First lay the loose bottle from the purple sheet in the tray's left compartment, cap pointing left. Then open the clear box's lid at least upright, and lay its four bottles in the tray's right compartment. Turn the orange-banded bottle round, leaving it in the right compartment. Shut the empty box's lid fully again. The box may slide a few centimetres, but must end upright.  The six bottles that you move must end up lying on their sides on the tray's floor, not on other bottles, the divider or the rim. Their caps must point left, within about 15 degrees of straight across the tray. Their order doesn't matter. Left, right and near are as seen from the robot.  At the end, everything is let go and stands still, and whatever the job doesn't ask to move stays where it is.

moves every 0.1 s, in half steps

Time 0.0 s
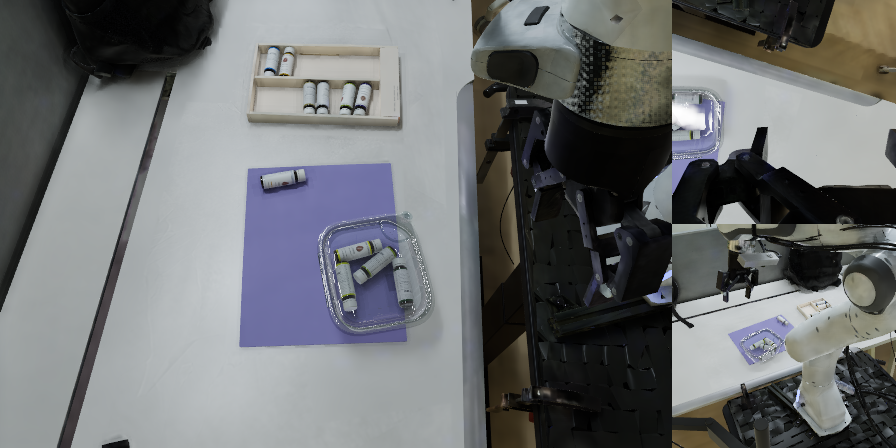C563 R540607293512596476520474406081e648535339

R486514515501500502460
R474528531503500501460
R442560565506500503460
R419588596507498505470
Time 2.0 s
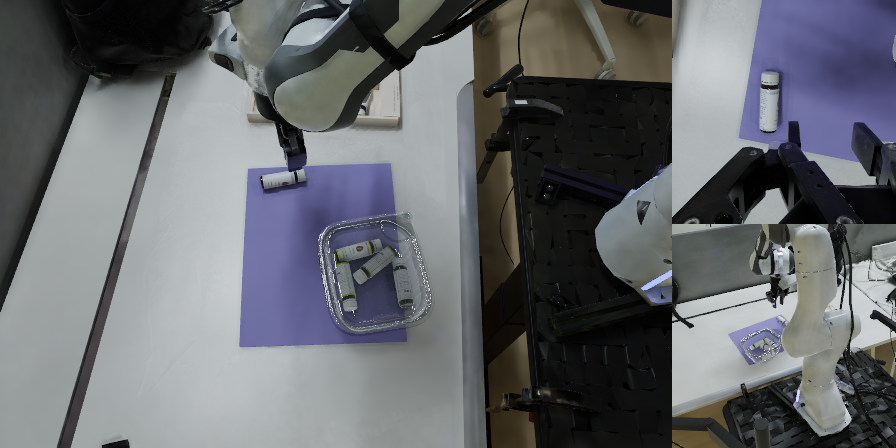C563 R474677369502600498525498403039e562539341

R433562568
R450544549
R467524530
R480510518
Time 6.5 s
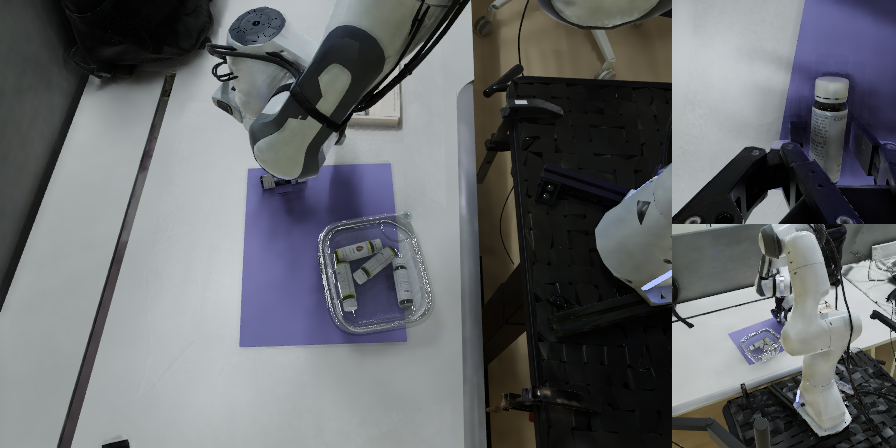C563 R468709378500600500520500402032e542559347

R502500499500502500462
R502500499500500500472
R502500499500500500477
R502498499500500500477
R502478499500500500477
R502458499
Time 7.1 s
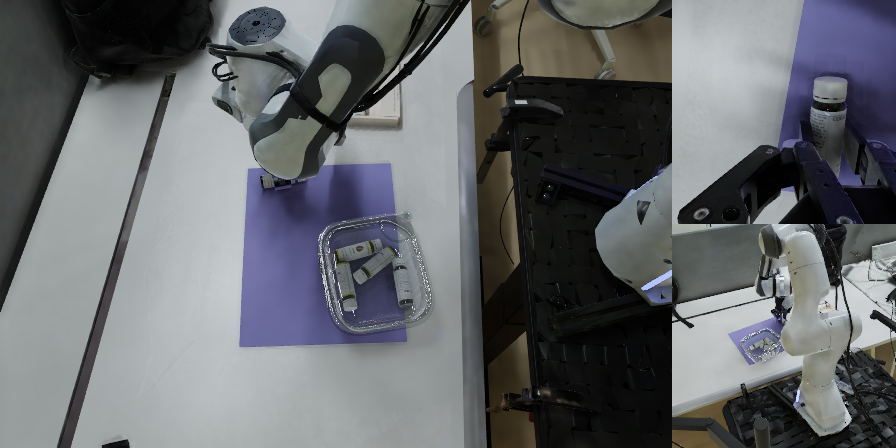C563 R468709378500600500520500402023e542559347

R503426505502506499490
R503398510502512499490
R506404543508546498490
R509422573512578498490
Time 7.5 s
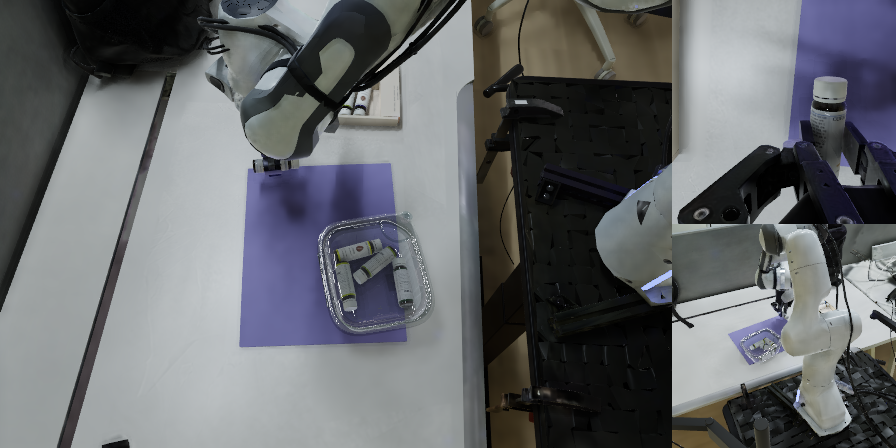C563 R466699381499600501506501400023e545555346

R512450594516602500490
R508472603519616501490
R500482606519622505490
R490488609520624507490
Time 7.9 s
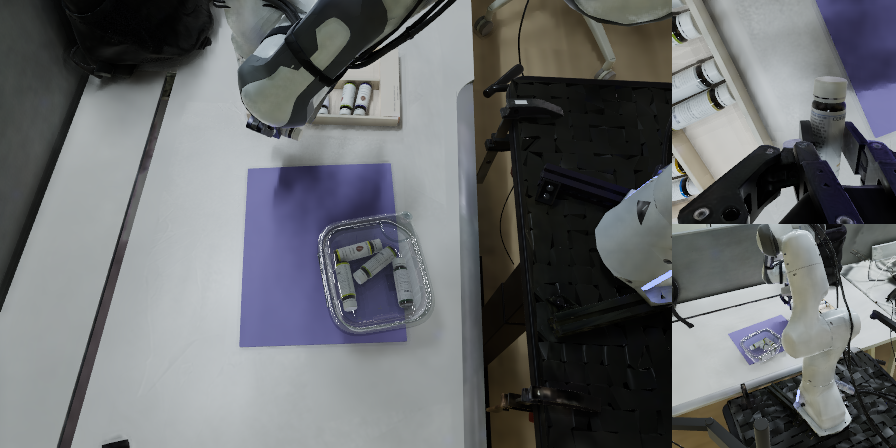C563 R468694397500600509449508414023e545555343

R484492610520624511490
R482492611521624513490
R482492607521616516490
R481492600521608516490
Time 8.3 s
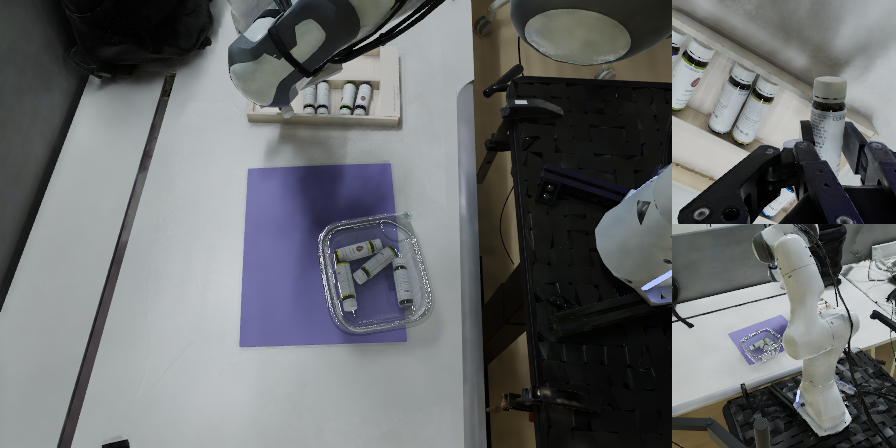C563 R468694412501599516410508456023e541560341

R481492584518590515490
R480490571517576513490
R482490549512556509490
R483488535510540506490
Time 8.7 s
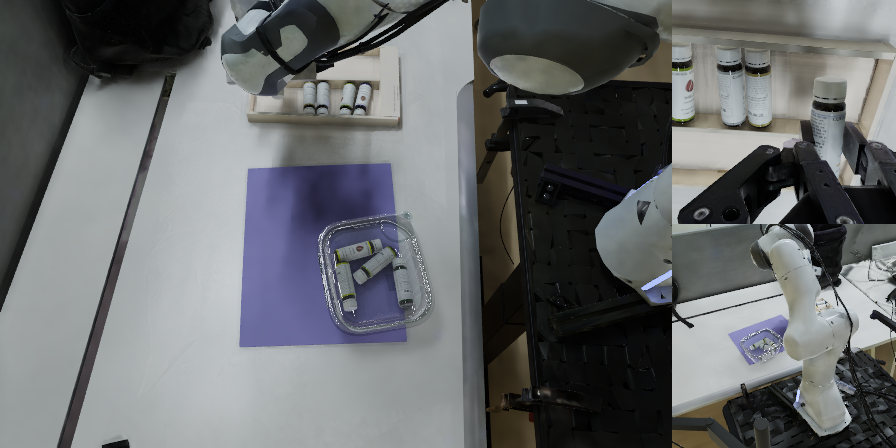C563 R467694424501597523400501501023e536567340

R485488518506522503490
R487486510505512502490
R489486501
R491486500
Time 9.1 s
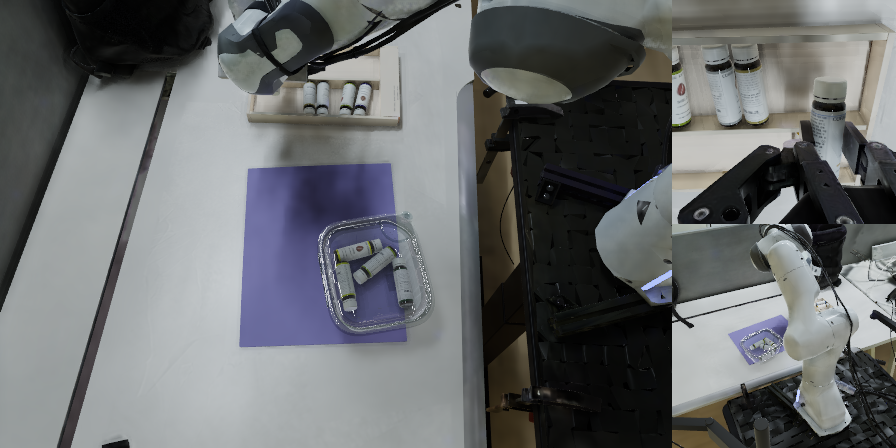C563 R466694426502597525400499509023e535569339

R492486498
R493484499
R495486498
R496492498
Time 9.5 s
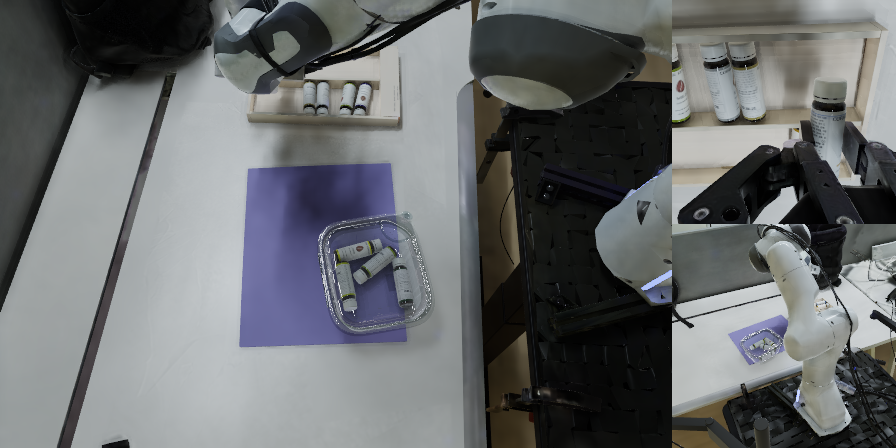C563 R465692426502597526400500509023e535569338

hold
hold
hold
hold
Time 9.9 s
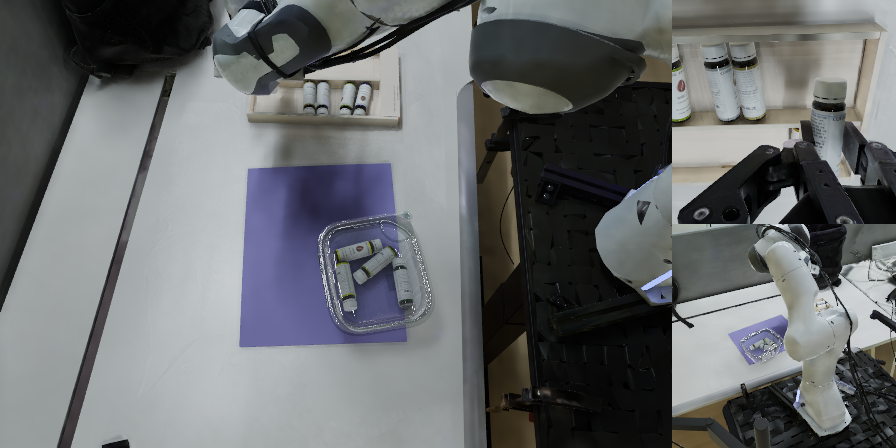C563 R465692426503597526400500509023e535569338

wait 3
R502516499498496501490
R504532500498492501490
R506550499498490501490
R506564499498488501490
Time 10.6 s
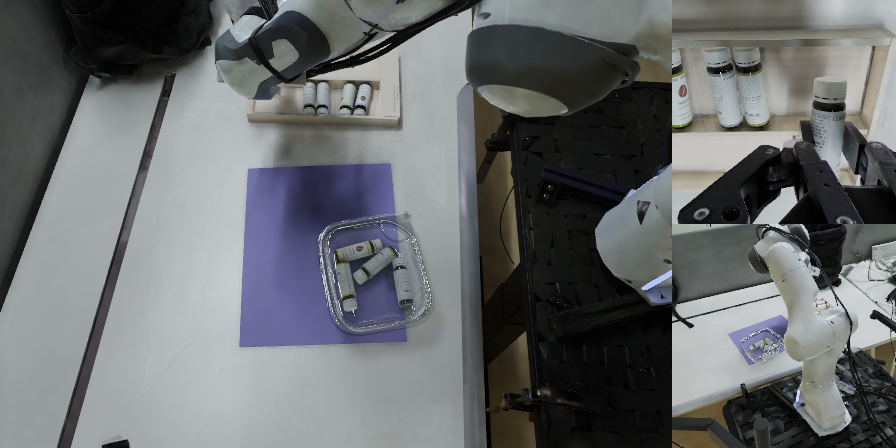C563 R466696425503597525400501508023e534571338

R503560501499490503490
R499550503499492503490
R495530498500492504490
R489516493500494504490
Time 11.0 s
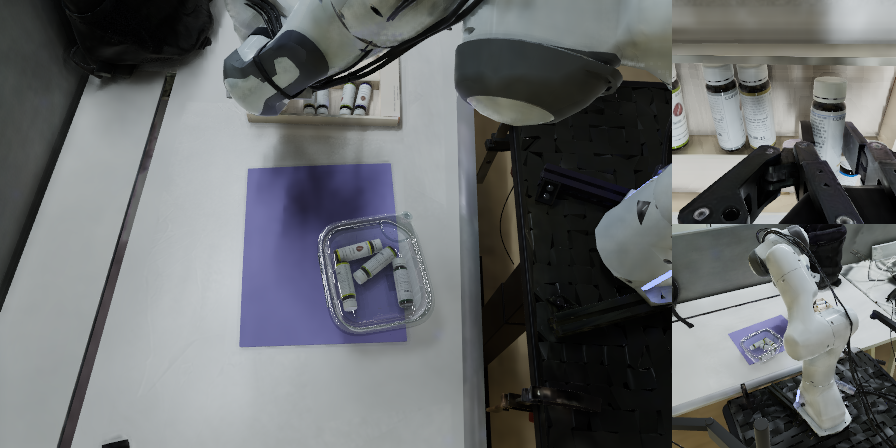C563 R468703425504597526400502506023e533574339

R488510486498494505490
R488510484496494505490
R490516487490494506490
R492520493484494504490
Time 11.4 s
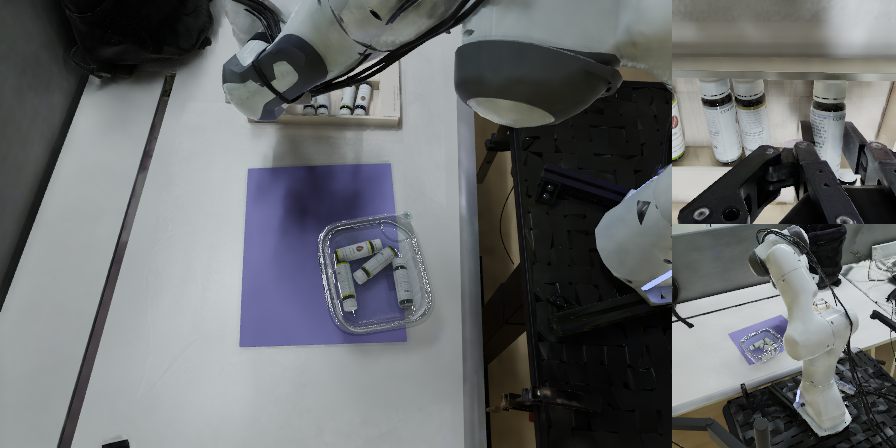C563 R467705423503597524400502506023e533574340

R494522501478496506490
R495524503471496505490
R495518503472496504490
R494512501477496504490
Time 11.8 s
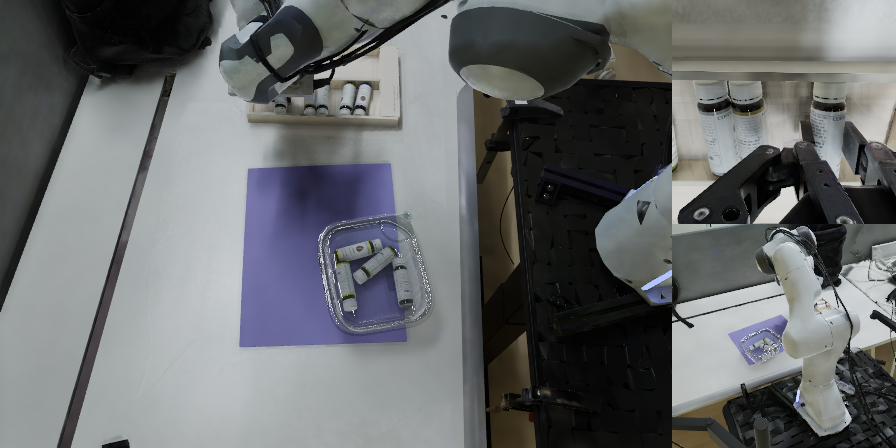C563 R467708423502599513400501506023e533575346

R492506498486496503490
R493504495490496503490
R493504495495496503490
R495504496497496502490
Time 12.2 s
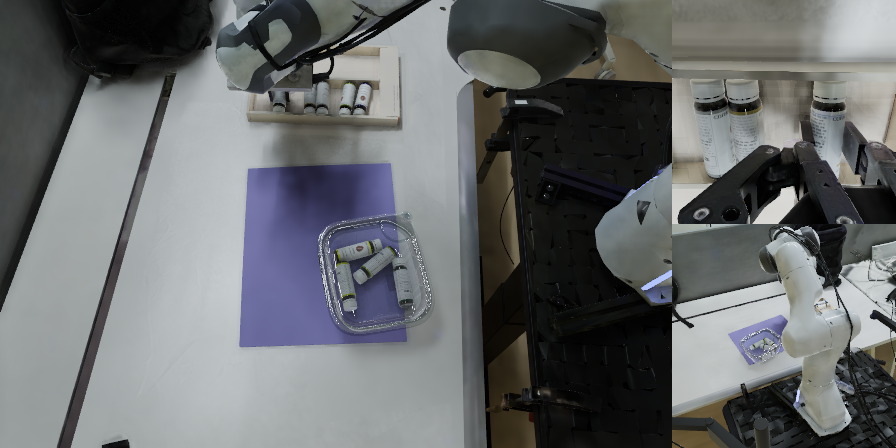C563 R466708424502600510400501506023e534575349

R497504495497496502490
R498504497497496502490
R499504498
hold
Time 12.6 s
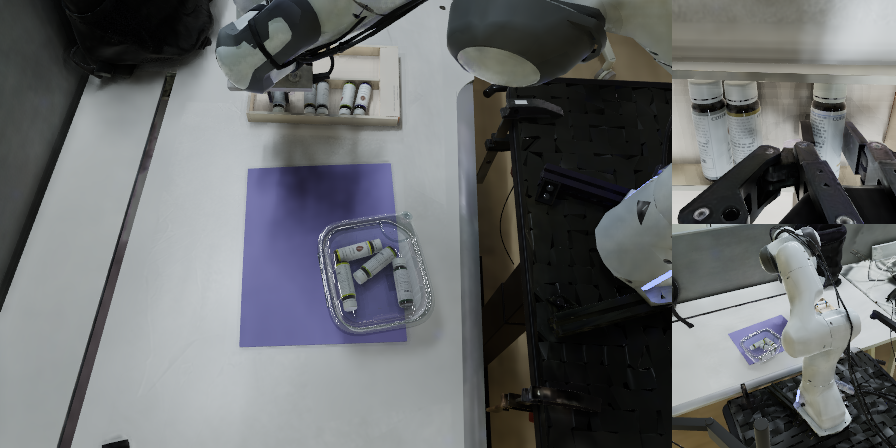C563 R466708423501600509400501504023e534575349

hold
hold
hold
hold
hold
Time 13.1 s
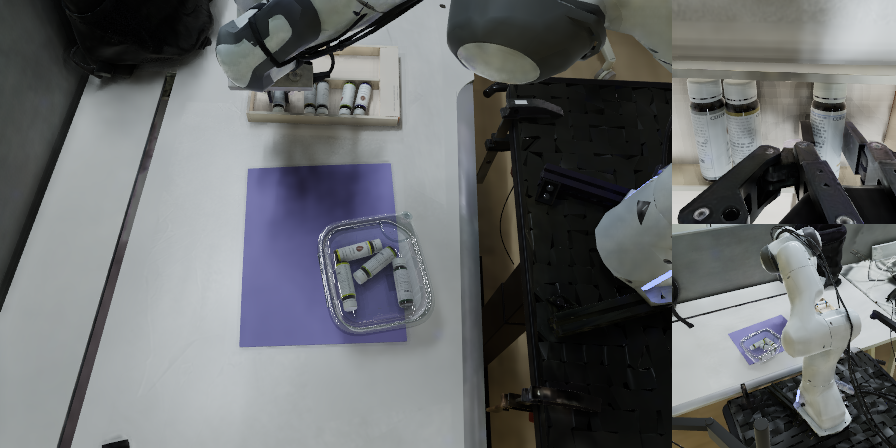C563 R466709423501600508400500504023e534575350

R501498497500500500514
R501498497500500500508
R501476497500500500508
R502454499
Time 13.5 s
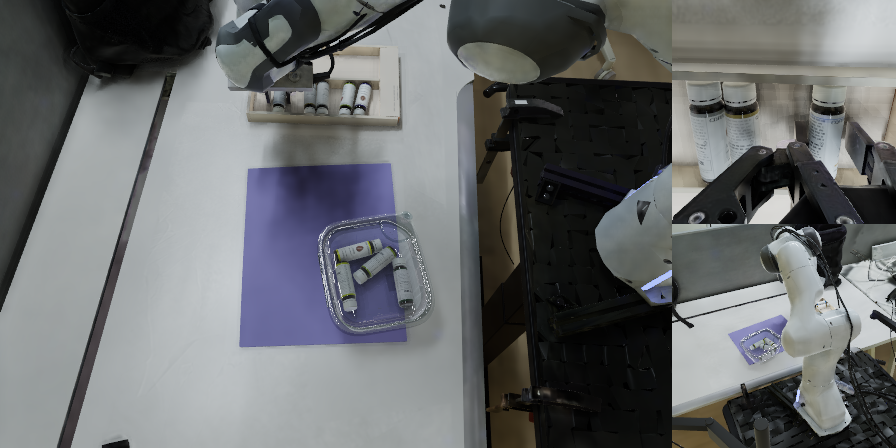C563 R466708423500600508400500504030e534574350

R507418492500496500500
R516390484499492498500
R550386437494472497500
R581394395490452494500
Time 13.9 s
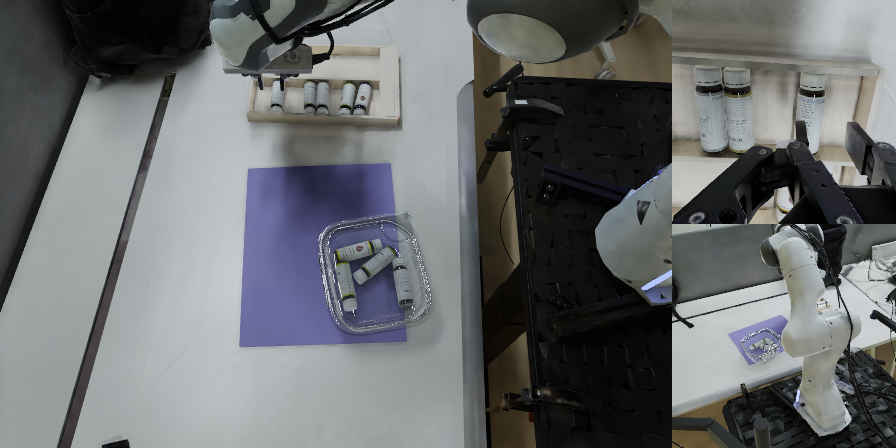C563 R464697421497600506400497497030e538566348

R608412354487436494500
R623424332485428494500
R626430325486424499500
R627430327486422503500
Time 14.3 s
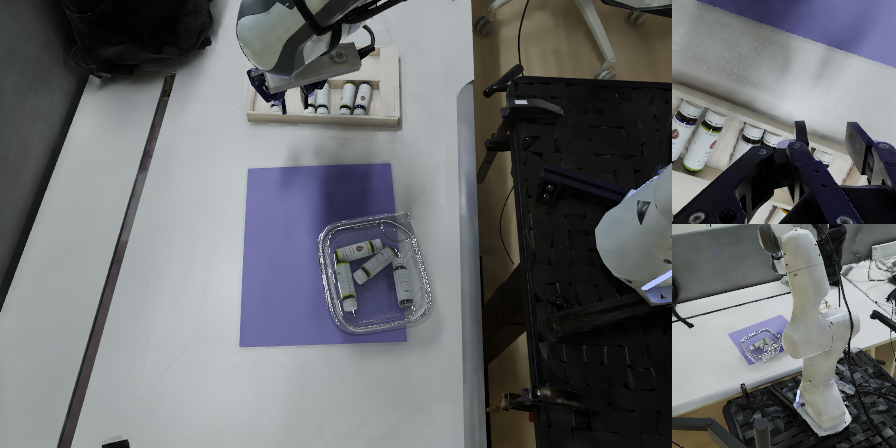C563 R476687398498600496407496462030e551549343

R626430332486422508500
R626430337488424511500
R623430340489424513500
R623430343490424515500
